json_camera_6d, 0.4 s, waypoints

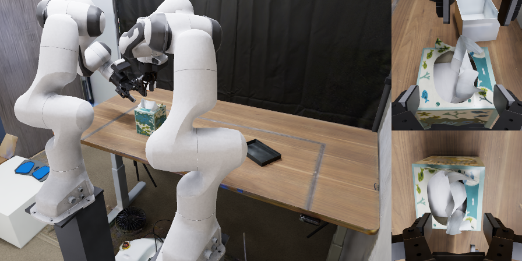R -221 -184 1444, -7 82 57, -42 49 -76, 52. L -276 -162 1515, 73 68 -5, -45 43 -79, 74. Camera 764, 0 -87 -48
{"right": {"position": [-0.221, -0.184, 1.444], "rotation": [0.903, 0.296, -0.313, -0.425, 0.495, -0.758], "gripper": 0.052}, "left": {"position": [-0.276, -0.162, 1.515], "rotation": [0.514, -0.596, -0.617, -0.446, 0.428, -0.786], "gripper": 0.074}}

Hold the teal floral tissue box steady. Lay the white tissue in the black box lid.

{"right": {"position": [-0.221, -0.181, 1.454], "rotation": [0.896, 0.293, -0.334, -0.439, 0.469, -0.766], "gripper": 0.052}, "left": {"position": [-0.276, -0.162, 1.514], "rotation": [0.520, -0.590, -0.618, -0.444, 0.432, -0.785], "gripper": 0.074}}
